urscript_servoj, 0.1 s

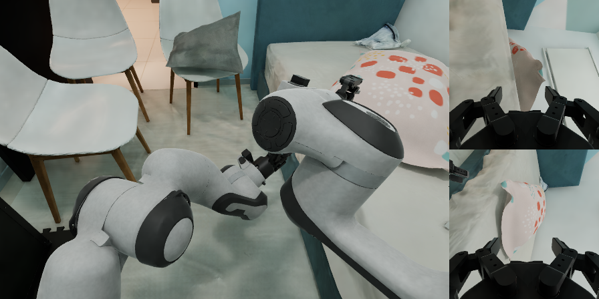R joints 31 -46 -6 -136 -71 102 -50, 423 -300 694, 60 -70 -39, 25 -30 92, 85. L joints -21 35 -16 -105 -150 111 34, 613 -288 406, 47 -81 34, -17 30 94, 70. Camera -6 9 1008, 71 -7 -70, -9 -100 1
servoj([0.5413, -0.8052, -0.1012, -2.3724, -1.2342, 1.7876, -0.8729]) # right
rq_move(1) # right
servoj([-0.3656, 0.6194, -0.2769, -1.8265, -2.6227, 1.9289, 0.5899]) # left
rq_move(44) # left

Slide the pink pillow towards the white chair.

servoj([0.5390, -0.8023, -0.1015, -2.3692, -1.2316, 1.7879, -0.8761]) # right
servoj([-0.3745, 0.6345, -0.2792, -1.7899, -2.6264, 1.9538, 0.5881]) # left
rq_move(43) # left
